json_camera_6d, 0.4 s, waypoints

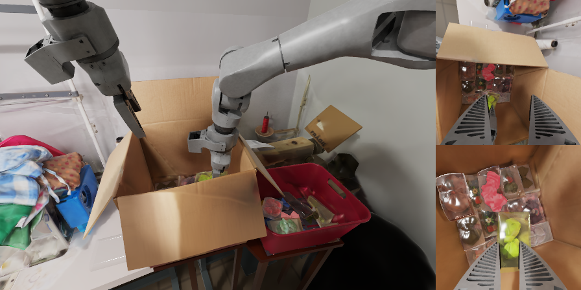R -14 122 638, -12 71 70, 3 -70 71, 37. L -206 -65 452, 4 56 83, -35 -77 53, 86. Base. Camera 662, 1 -84 -53
{"right": {"position": [-0.014, 0.122, 0.638], "rotation": [-0.992, -0.110, -0.060, 0.035, -0.699, 0.714], "gripper": 0.037}, "left": {"position": [-0.206, -0.065, 0.452], "rotation": [-0.935, 0.314, -0.162, -0.351, -0.770, 0.533], "gripper": 0.086}, "base": [0.000, 0.000, 0.000]}

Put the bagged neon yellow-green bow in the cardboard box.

{"right": {"position": [-0.002, 0.209, 0.695], "rotation": [-0.999, 0.006, -0.052, -0.043, -0.677, 0.735], "gripper": 0.034}, "left": {"position": [-0.206, -0.065, 0.452], "rotation": [-0.935, 0.314, -0.163, -0.351, -0.770, 0.533], "gripper": 0.087}, "base": [0.000, 0.000, 0.000]}
